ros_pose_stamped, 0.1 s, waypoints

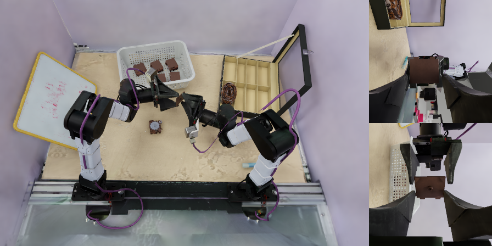R 330 -23 179, 36 93 0, -1 0 100, 56. L 338 11 183, 21 -98 2, -1 1 100, 68. Camera -186 12 975, 46 -4 -89, 0 -100 4
right_pose: {position: {x: 0.3303, y: -0.0226, z: 0.1791}, orientation: {x: 0.129, y: 0.694, z: 0.696, w: 0.132}}
right_gripper: {position: 0.0559}
left_pose: {position: {x: 0.3379, y: 0.0110, z: 0.1834}, orientation: {x: 0.698, y: 0.072, z: 0.075, w: 0.709}}
left_gripper: {position: 0.0677}

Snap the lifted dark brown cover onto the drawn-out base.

right_pose: {position: {x: 0.3303, y: -0.0226, z: 0.1811}, orientation: {x: 0.130, y: 0.693, z: 0.697, w: 0.134}}
right_gripper: {position: 0.0209}
left_pose: {position: {x: 0.3379, y: 0.0110, z: 0.1814}, orientation: {x: 0.701, y: 0.077, z: 0.073, w: 0.705}}
left_gripper: {position: 0.0149}
